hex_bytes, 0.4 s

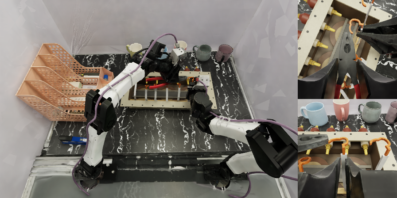R 202 677 481, 5 7 100, 100 1 -5, 10. L 120 638 499, 82 54 18, 31 -16 -94, 31. Camera 847, -2 86 51, 100 2 0

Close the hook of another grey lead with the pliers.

800800800800800800FFF81D8498397EE80182BF46
